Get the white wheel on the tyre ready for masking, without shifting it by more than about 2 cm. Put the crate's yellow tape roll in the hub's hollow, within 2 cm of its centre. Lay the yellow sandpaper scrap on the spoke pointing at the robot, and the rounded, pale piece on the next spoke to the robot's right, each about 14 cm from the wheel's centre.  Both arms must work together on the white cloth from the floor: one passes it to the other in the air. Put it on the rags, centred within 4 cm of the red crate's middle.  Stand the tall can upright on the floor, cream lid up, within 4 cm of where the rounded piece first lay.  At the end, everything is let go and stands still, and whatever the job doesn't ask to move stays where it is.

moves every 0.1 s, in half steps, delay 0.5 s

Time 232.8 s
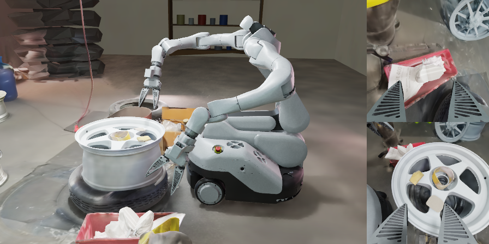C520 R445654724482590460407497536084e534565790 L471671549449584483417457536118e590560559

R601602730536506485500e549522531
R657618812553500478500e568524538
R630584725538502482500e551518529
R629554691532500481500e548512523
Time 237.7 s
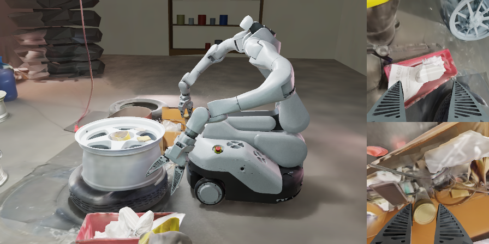C520 R507704864508592538411490544061e565576808 L471671549449584483417457536118e590560559

R495396507
R495436505
R495476505
R501496504
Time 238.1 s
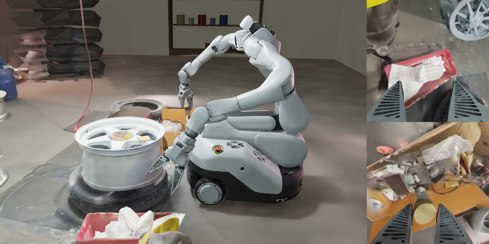C520 R507687865508592539411490544061e571567813 L471671549449584483417457536118e590560559

R503498504
R503498504
R503498504
R501498504
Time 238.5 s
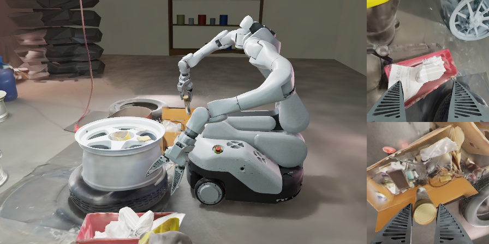C520 R506674865507592538411489544061e575561815 L471671549449584483417457536118e590560559

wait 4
R498504488502496498500e498502500
R490514457505484493500e490504497
R481528410508470489500e479508495
R476538364510460488500e471512492
R477540330509452491500e466516489
R483538304505450493500e464518487
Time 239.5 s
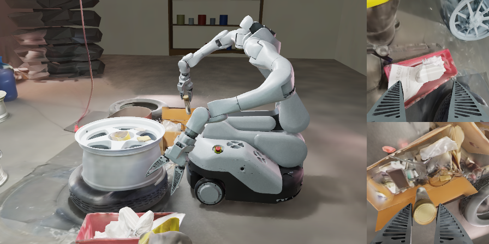C520 R506673865508591540411488544061e574561815 L471671549449584483417457536118e590560559

R494532297500452498500e463520485
R508526307494458501500e470518486
R517518342492468501500e478516487
R515510397494480501500e487510492
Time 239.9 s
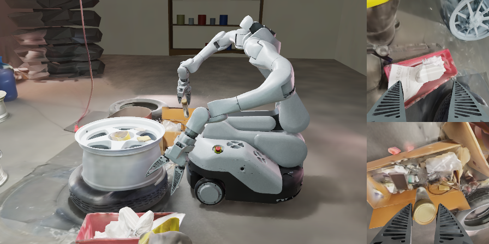C520 R500679843502588548402492518061e570563813 L471671549449584483417457536118e590560559

R513506454496492501500e495504497
R508504487
R504502497
hold
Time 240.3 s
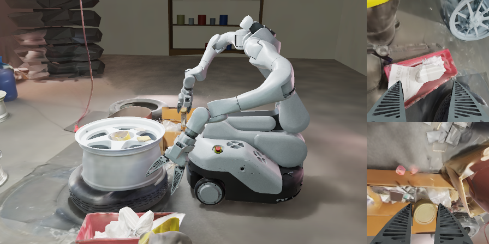C520 R499683805486588545401491488061e564566811 L471671549449584483417457536118e590560559

R504502497
hold
hold
hold
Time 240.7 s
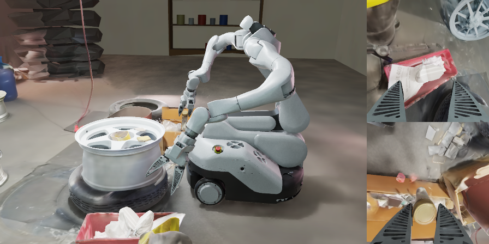C520 R500683801485589544402491485061e563567810 L471671549449584483417457536118e590560559

hold
R496512503500498500500e500506498
R485544510500492500500e501520496
R478586515500484498500e507538491
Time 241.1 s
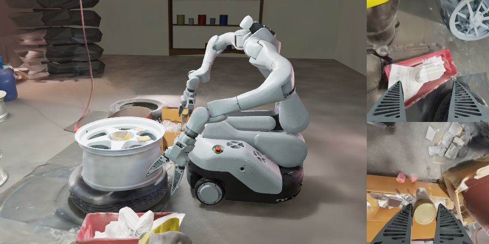C520 R501683801485589544402491486061e563568810 L471671549449584483417457536118e590560559

R484624516498478498500e514554488
R502648516493476497500e522564487
R524656511491478495500e528564484
R539646506491480495500e528560484
R549620501491484493500e526548486
R538576498493492495500e519530491
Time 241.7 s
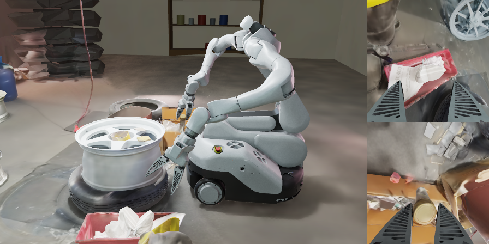C520 R494697804479588542404488476061e564574809 L471671549449584483417457536118e590560559

R520534497e510514497
R508510497
R499502496
hold
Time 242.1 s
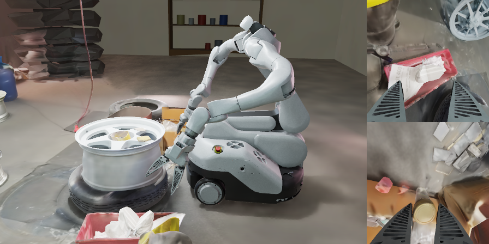C520 R499726806475591532408488463061e569584806 L471671549449584483417457536118e590560559

hold
hold
hold
hold
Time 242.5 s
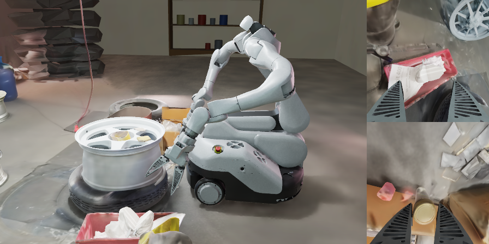C520 R500729806476592532408488463061e570587806 L471671549449584483417457536118e590560559

hold
R500508500
R500518500
R502520500
R504520497
R504516497
R504514497
R502510500
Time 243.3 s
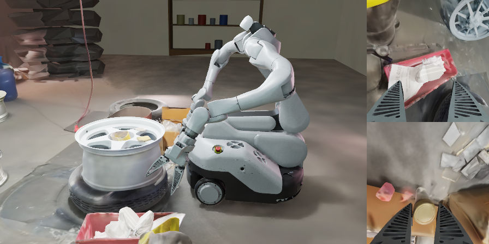C520 R500730806475592532408488462061e570587805 L471671549449584483417457536118e590560559

R502508500
R502506500500500500525
R502502500500500500525
R502500500500500500516
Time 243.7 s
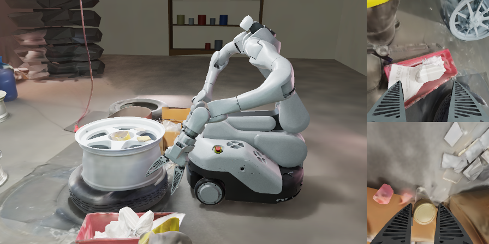C520 R500733806475592532408488462061e570589804 L471671549449584483417457536118e590560559

hold
hold
hold
hold
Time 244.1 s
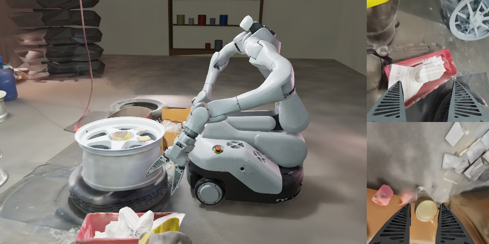C520 R500734806475592532408488462082e569590803 L471671549449584483417457536118e590560559

R512466488
R521430477
R513408476
R507404481
R501402482
R497402480
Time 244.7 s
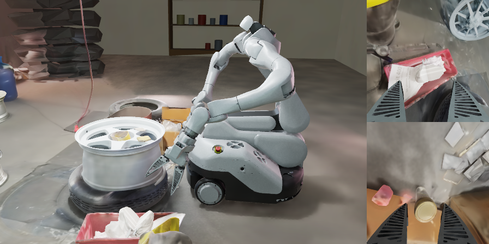C520 R502733804476592531408489462083e570588805 L471671549449584483417457536118e590560559

R493400481
R495400481
R495400481
R495402479
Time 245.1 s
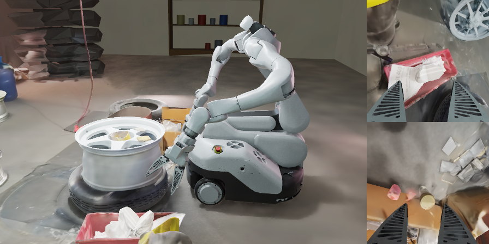C520 R506715799476592531408489462083e574579810 L471671549449584483417457536118e590560559

R492440489
R490476499
R497496505
hold
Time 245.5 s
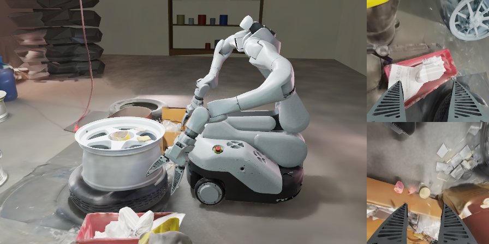C520 R508696794476592531408489462083e578571813 L471671549449584483417457536118e590560559

hold
hold
hold
hold
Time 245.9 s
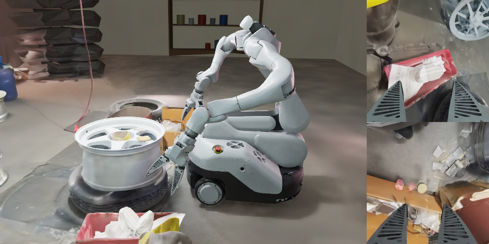C520 R507689793475592531408488462083e580568815 L471671549449584483417457536118e590560559

hold
hold
hold
hold
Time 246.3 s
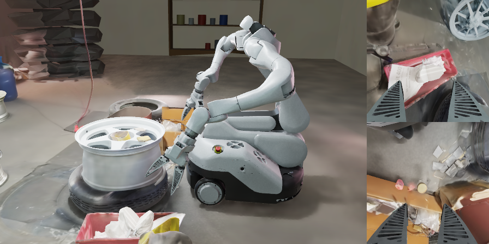C520 R507688793475592531408488462083e580568815 L471671549449584483417457536118e590560559

hold
hold
hold
hold
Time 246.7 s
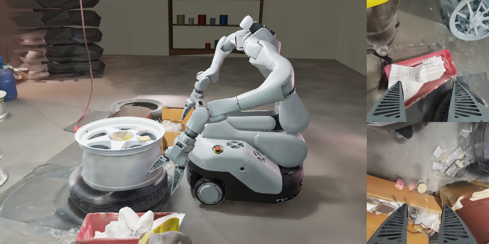C520 R507688793475592531408488462083e580568815 L471671549449584483417457536118e590560559

done
